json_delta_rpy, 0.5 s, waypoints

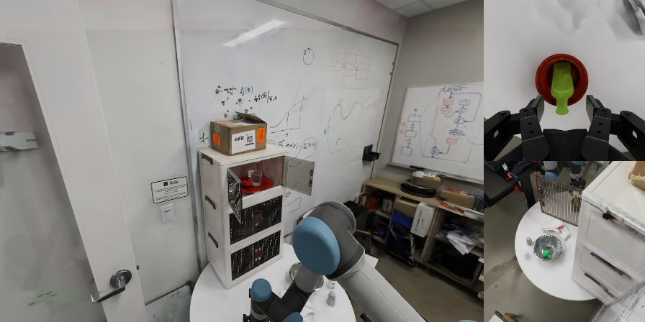R 500 278 152, 13 -6 -99, -55 -84 -2, 52. Camera 33 616 1107, 83 -47 -31, -50 -87 -1

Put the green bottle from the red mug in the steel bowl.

{"arm": {"position": {"x": -17.4, "y": 17.3, "z": 5.0}, "rotation": {"roll": -0.6, "pitch": 0.6, "yaw": -0.9}}}
